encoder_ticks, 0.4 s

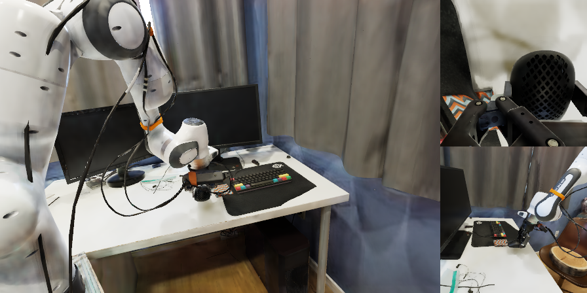R joints -4 24 22 -137 13 171 -50, 518 188 65, 15 24 -96, -80 59 2, 68. Camera 61 -472 533, 63 71 -32, 72 -68 -9
2000,2319,2296,494,2191,3996,1475,68

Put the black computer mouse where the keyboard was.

2067,2202,2394,300,2242,4099,1542,27
